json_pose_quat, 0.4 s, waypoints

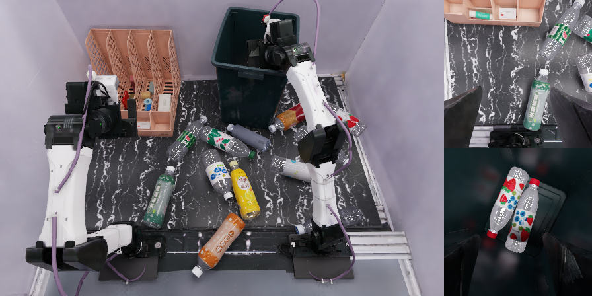R 561 -119 272, 73 28 -62, 26 -96 -13, 80. L 266 307 315, 70 1 -71, 1 -100 0, 88. Camera -178 13 947, 51 0 -86, 0 -100 0
{"right": {"position": [0.561, -0.119, 0.272], "rotation": [0.113, -0.895, -0.090, -0.421], "gripper": 0.080}, "left": {"position": [0.266, 0.307, 0.315], "rotation": [0.002, -0.925, -0.006, -0.379], "gripper": 0.088}}

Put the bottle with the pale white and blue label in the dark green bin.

{"right": {"position": [0.561, -0.119, 0.277], "rotation": [0.116, -0.891, -0.093, -0.429]}, "left": {"gripper": 0.089}}
